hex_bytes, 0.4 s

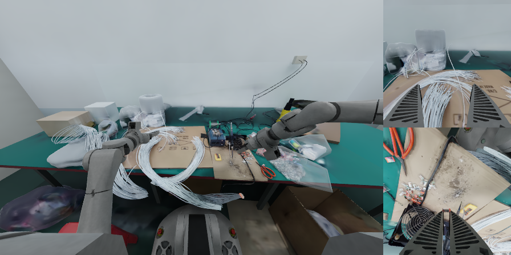R 297 468 503, -25 84 47, -88 0 -47, 12. L -293 392 619, 0 35 94, 100 0 0, 118. Base. Camera 573, 0 50 86, 100 1 0

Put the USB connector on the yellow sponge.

6B7A8C7A9980883A6BEB9800800800800800800035800800800
